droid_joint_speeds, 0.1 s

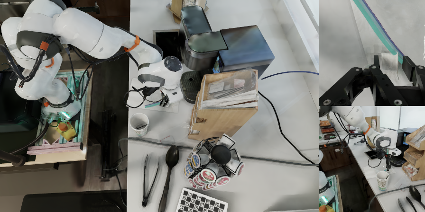R joints -20 15 12 -123 -1 135 19, 552 -69 43, -3 5 -100, 45 89 3, 41. Camera 473 -572 1002, 4 45 -89, 100 -8 0

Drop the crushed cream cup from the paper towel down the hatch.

[0.00, 0.01, 0.00, -0.02, -0.01, 0.02, 0.00, 0.53]
